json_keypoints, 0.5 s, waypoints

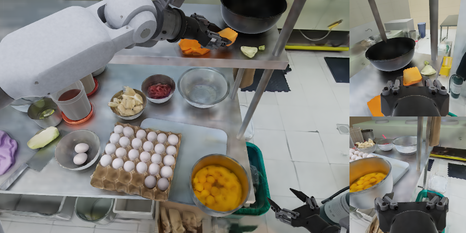R 298 -445 146, 76 34 -56, 38 -92 -3, 89. L 607 -225 509, 50 -73 -47, -86 -50 -14, 48. Camera 58 -122 882, 58 4 -81, 6 -100 0
{"right": {"points": [207.1, -484.8, 213.3, 276.9, -394.4, 147.6, 318.6, -494.6, 143.9]}, "left": {"points": [547.6, -137.5, 565.2, 578.0, -241.7, 504.0, 636.1, -208.2, 513.2]}}

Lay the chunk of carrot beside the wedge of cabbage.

{"right": {"points": [207.2, -484.7, 213.3, 276.8, -393.9, 147.5, 318.8, -494.9, 143.8]}, "left": {"points": [495.6, -38.0, 598.4, 546.8, -131.4, 541.9, 567.3, -119.6, 545.9]}}
